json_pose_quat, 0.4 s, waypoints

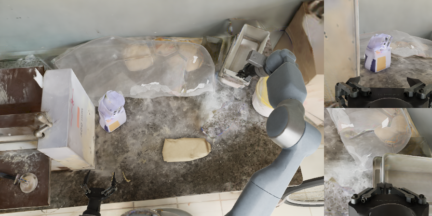R 681 -431 165, 37 24 -90, 84 -49 22, 5. L 306 200 105, 95 -17 -24, -17 -99 2, 103. Camera 75 -48 1272, 39 -2 -92, -8 -100 -1
{"right": {"position": [0.681, -0.431, 0.165], "rotation": [0.008, -0.834, -0.503, -0.227], "gripper": 0.005}, "left": {"position": [0.306, 0.200, 0.105], "rotation": [0.059, 0.787, -0.061, 0.612], "gripper": 0.103}}

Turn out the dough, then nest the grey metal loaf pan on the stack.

{"right": {"position": [0.681, -0.429, 0.152], "rotation": [0.010, -0.834, -0.502, -0.228], "gripper": 0.000}}
